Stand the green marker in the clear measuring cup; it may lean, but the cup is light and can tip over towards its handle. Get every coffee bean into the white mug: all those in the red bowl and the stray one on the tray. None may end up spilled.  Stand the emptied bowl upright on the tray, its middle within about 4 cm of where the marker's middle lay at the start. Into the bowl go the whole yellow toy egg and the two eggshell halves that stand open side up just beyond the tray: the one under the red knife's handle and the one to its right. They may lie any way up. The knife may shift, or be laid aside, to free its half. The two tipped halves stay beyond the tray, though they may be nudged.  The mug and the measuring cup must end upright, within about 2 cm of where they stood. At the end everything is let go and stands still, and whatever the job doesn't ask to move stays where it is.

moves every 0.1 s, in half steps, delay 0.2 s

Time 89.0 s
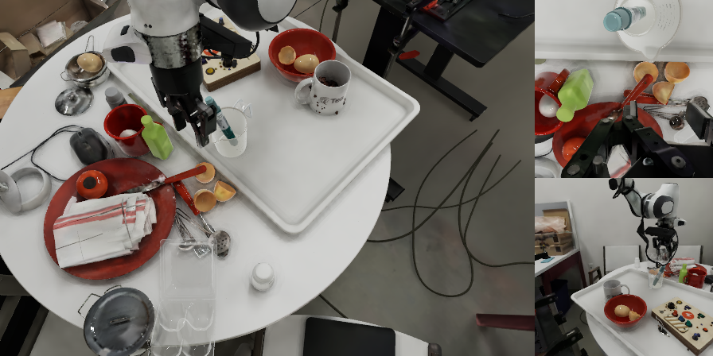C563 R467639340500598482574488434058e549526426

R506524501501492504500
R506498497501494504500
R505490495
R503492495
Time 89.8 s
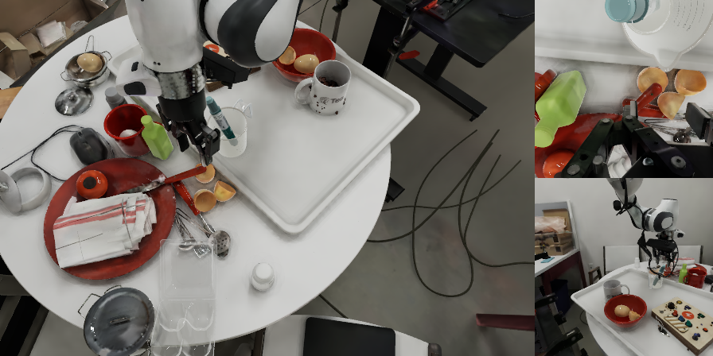C563 R467648340499598481578489438058e548535425

R505498505
R505500505
R503500504
hold
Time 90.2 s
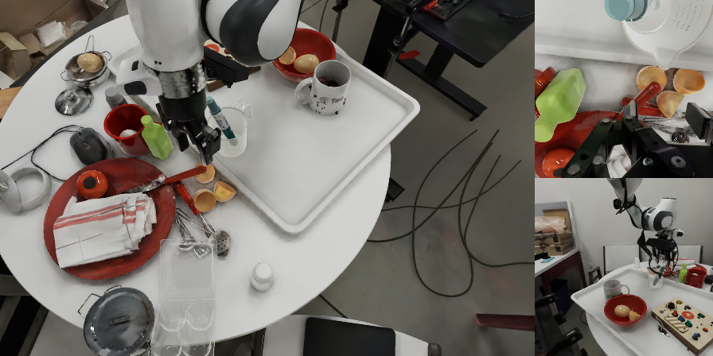C563 R468647340499598481578489439058e548534425

hold
hold
hold
hold
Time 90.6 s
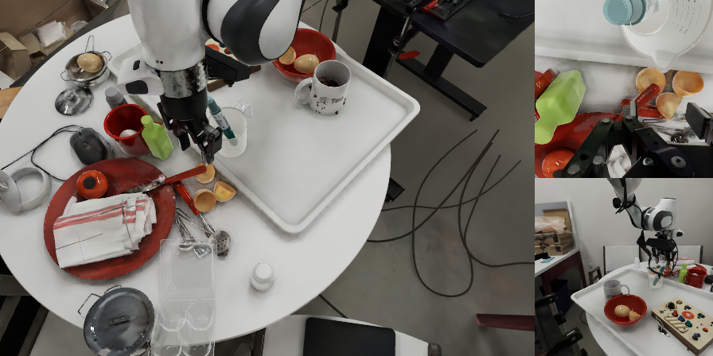C563 R468647340499598482578489439058e548535425

R490512491
R483524485
R478550477
R473576472
R482590479
R490592486
R494580491
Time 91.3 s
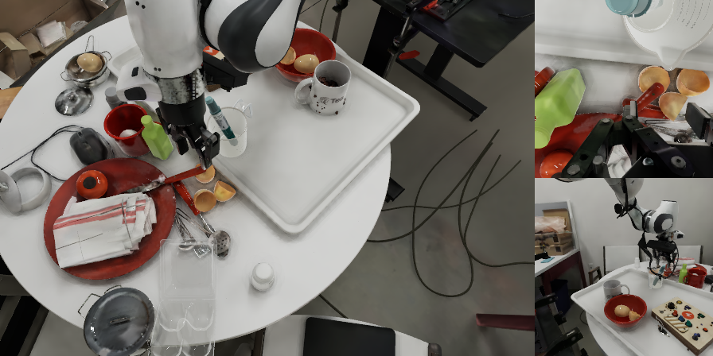C563 R466653339499598481578489438058e548540424

R497564492
R495544493
R495530493
R497520494
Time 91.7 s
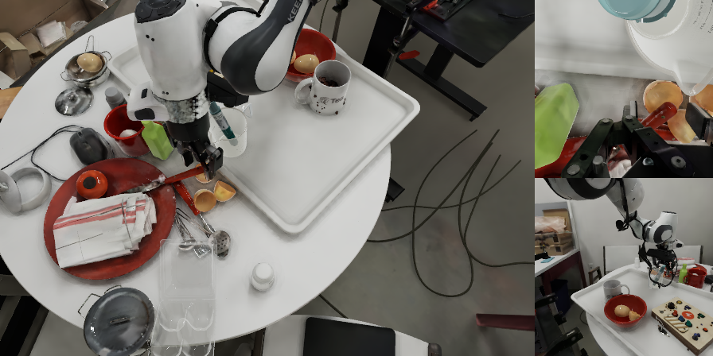C563 R467663340500598482578489438058e548549424

R500514498
R500512498
R502512502
R504510501
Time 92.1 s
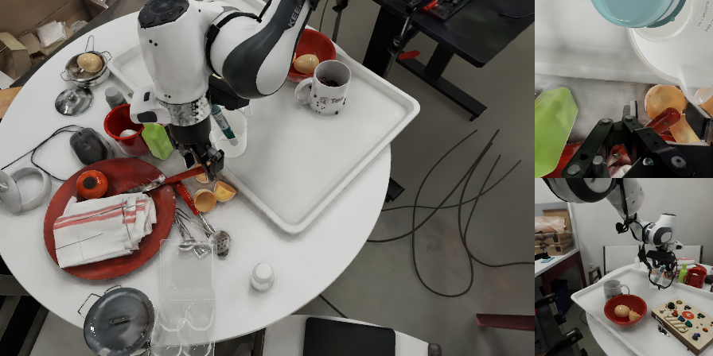C563 R467664339499598482578489438058e548550424

R504508501
R504506501502500500460
R502504502502500500460
R502502500502500500460
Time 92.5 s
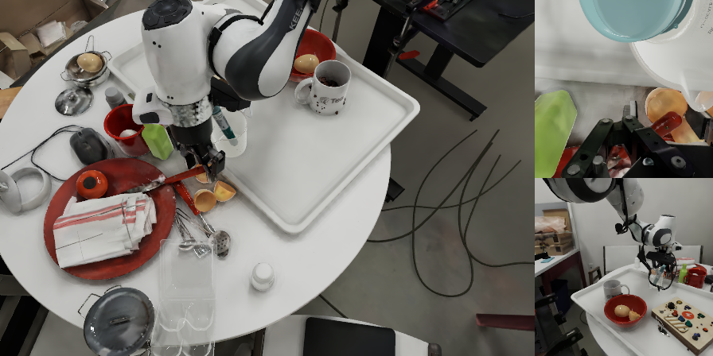C563 R467665340499598481578489438050e548550424

R502504502502500500460
R504504501502500500460
R504504501502500500460
R502504502
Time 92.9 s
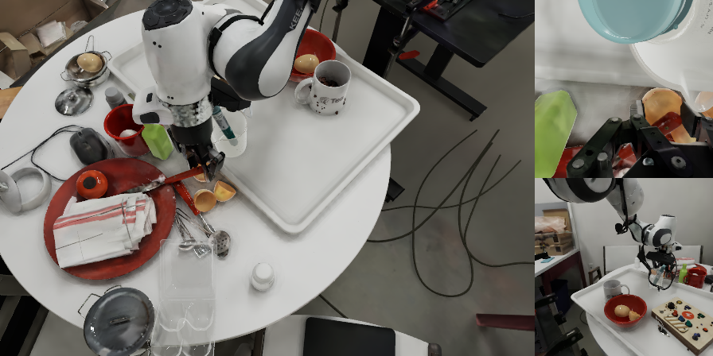C563 R468665340499598481578489438044e548550424

R502504502
R502504502
R502504502
R502504502
R502504502
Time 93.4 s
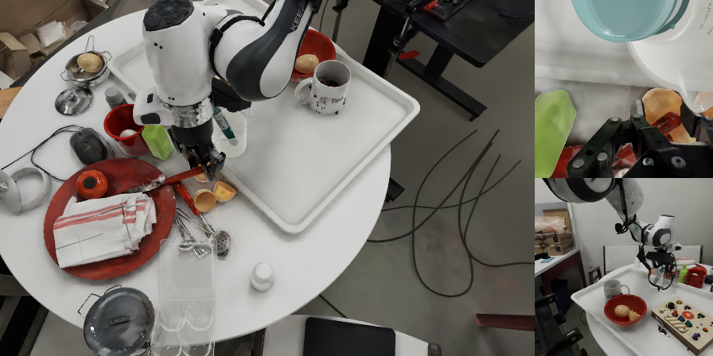C563 R468665340499598482578490438044e548550424

R502502502
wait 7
R503496504
R505488507
R512462512
R517438517
R524402524
R529372530
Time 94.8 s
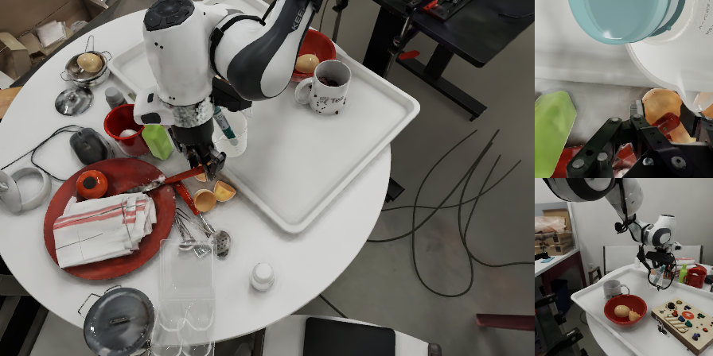C563 R468663340499598483578490438044e548544424

R532336533
R534310535
R534300535
R534300535498498498490
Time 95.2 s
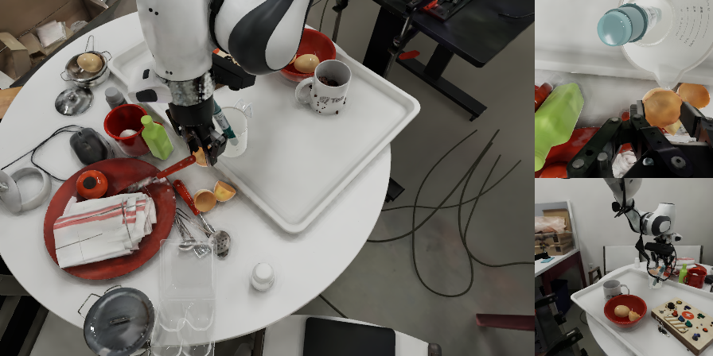C563 R470647342499599484578491438044e549530426

R538342544500492498490
R539384550501488496490
R548448571503480495490
R553496591505474495490
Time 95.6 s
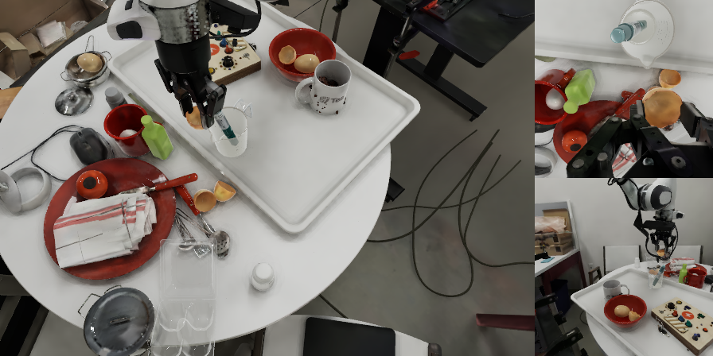C563 R473621348500599485578491439044e553510431

R571524614507468495490
R584530628506466497490
R595526634504466499490
R602520639502466502490
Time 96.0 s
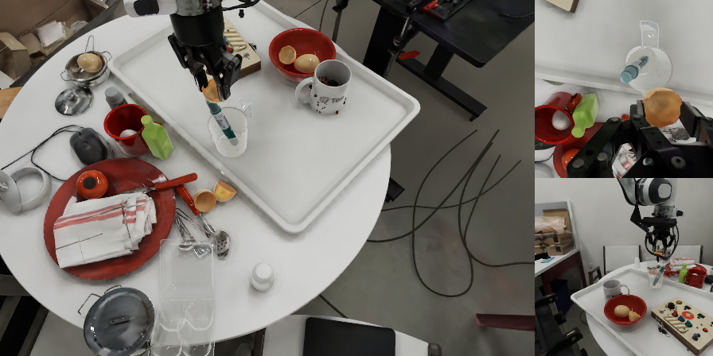C563 R481626363506599492583490446044e556501436

R607518645502464502490
R610516648502462502490
R609516646502462502490
R607516645503462504490
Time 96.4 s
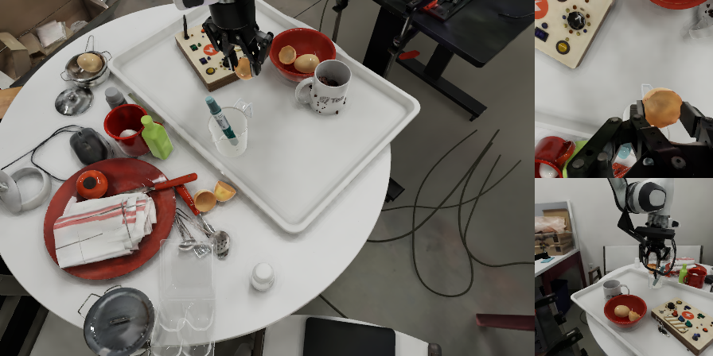C563 R495634386511599498589489456044e559493443

R604516641503462504490
R600518638503462504490
R590528629501464504490
R579536621501466506490
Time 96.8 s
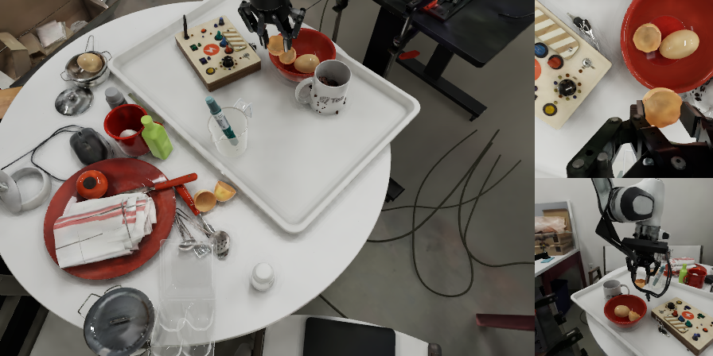C563 R512640409515599505594488468044e562487449

R553554587497472507490
R529570554495476507490
R510572521493482507490
R498578500493484507490
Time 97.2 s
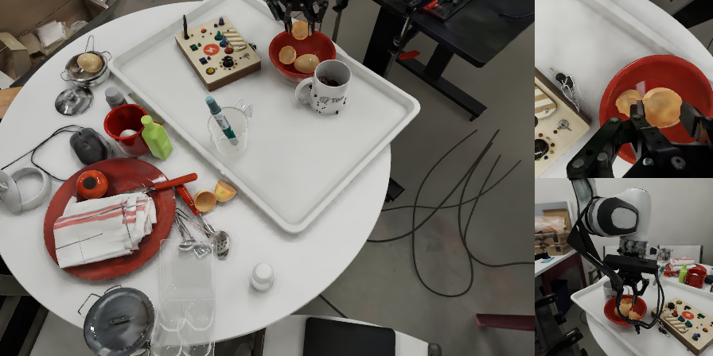C563 R525650428515598511597487478044e562487451

R494562491493488507490
R494542489493488507490
R489522484493488507490
R485508482493490507490
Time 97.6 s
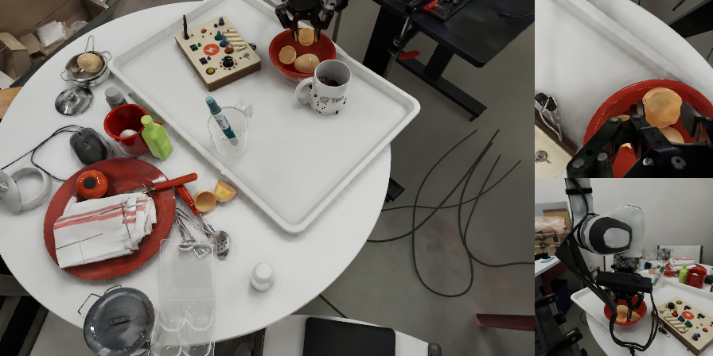C563 R528658431516598511597487479044e558490449

R483502481491490508514
R483500481491490508514
R483500481491490508514
R483500481493490507508
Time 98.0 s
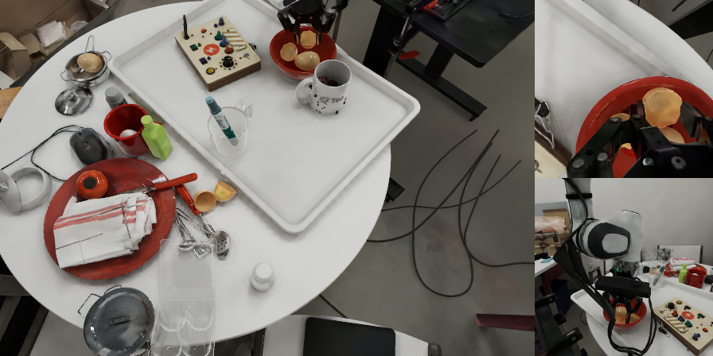C563 R529659431516598511597487480050e557492448

R481500481493490507500
R481498481493490507500
R483500483493492507500
R490500487495494505500
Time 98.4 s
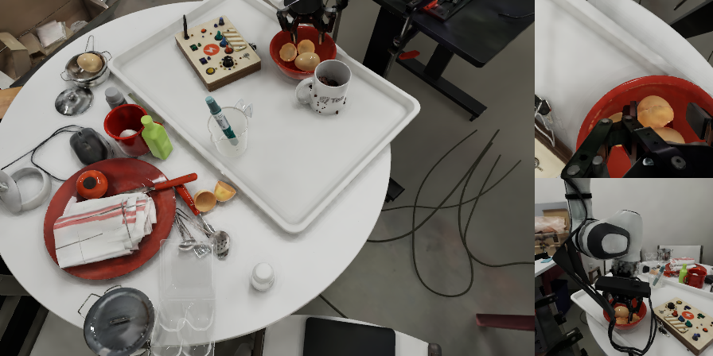C563 R528659430514599510598488481058e557492448

R495502493
hold
hold
hold
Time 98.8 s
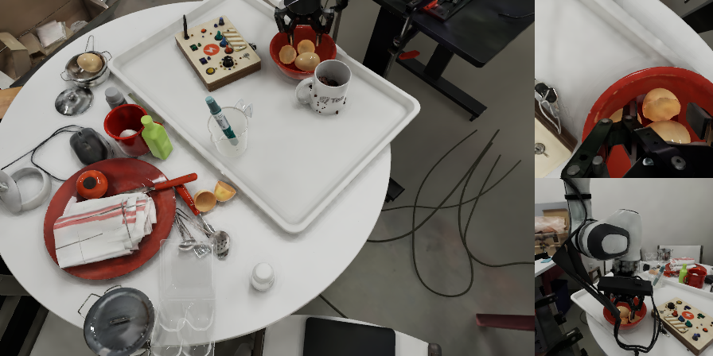C563 R527660429511599508598490485058e557492448

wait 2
R504480499
R506462501
R513410506
R520360511
R527312518502502498512
R532280523502502498512
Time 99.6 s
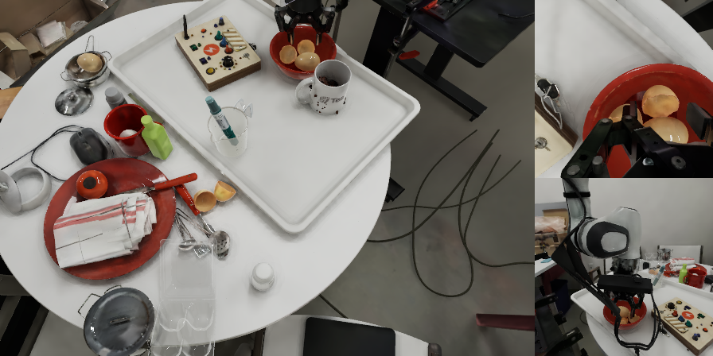C563 R527655428511599508598491485058e562487451

R516304514502502498510
R500338502
R502398500
R508448501499502494500
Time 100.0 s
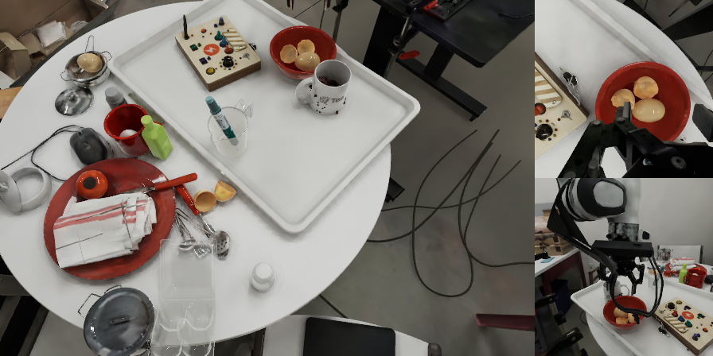C563 R526628429509599509599492485071e577474460

R514478502499502494500
R516492501499504492500
R516492501499504492500
R514492500499504494500
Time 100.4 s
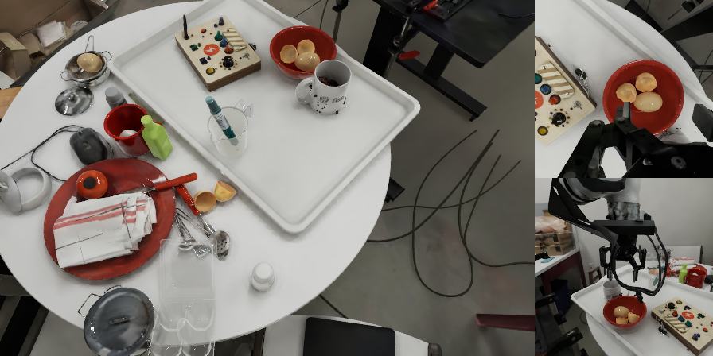C563 R525623429509599509599493486071e584471464

R510490500
R506490499
R504490499
R502492500
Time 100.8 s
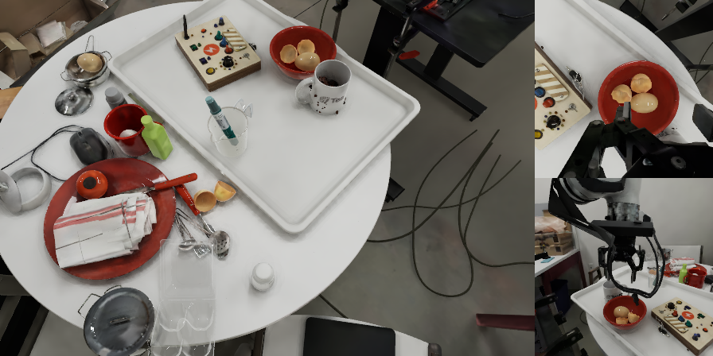C563 R527623429512599508598490484071e585470464

R500496500
hold
hold
hold
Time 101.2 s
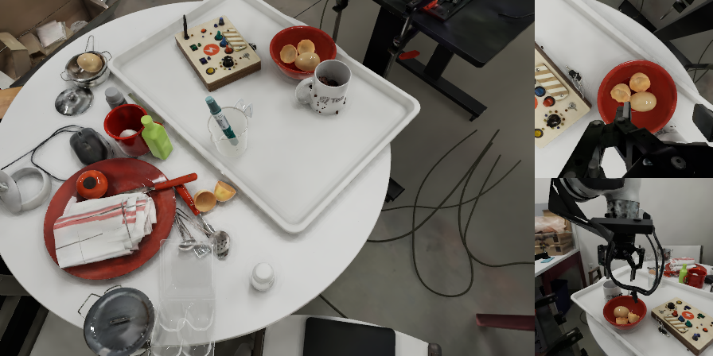C563 R526622428512599508598490484071e586470464

hold
hold
hold
hold
hold
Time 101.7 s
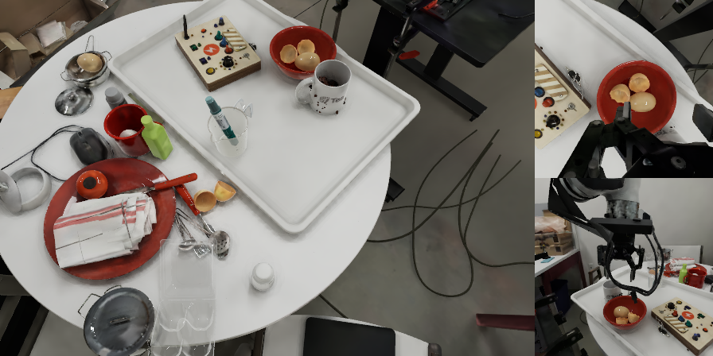C563 R527622429512599508598490484071e586470464

hold
hold
hold
hold
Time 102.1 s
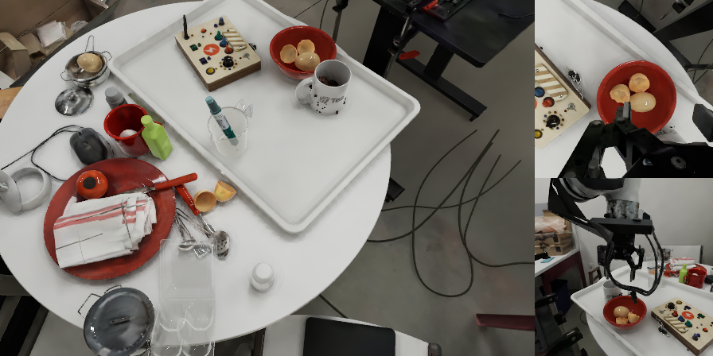C563 R527622429512599508598490484071e586470464

hold
hold
hold
hold
